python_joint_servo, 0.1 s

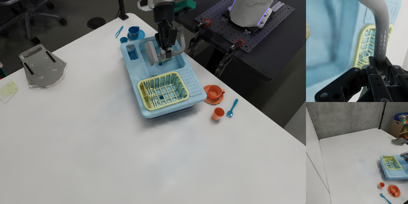R joints -36 19 11 -142 78 137 -78, 468 -62 178, 41 61 -68, 10 71 70, 18. Camera 818 228 657, -32 -33 -89, -73 68 1
arm.servo_j([-0.621, 0.335, 0.197, -2.473, 1.353, 2.387, -1.365])
arm.gripper.move(0.018)

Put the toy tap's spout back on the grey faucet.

arm.servo_j([-0.612, 0.374, 0.158, -2.356, 1.129, 2.271, -0.974])
arm.gripper.move(0.000)
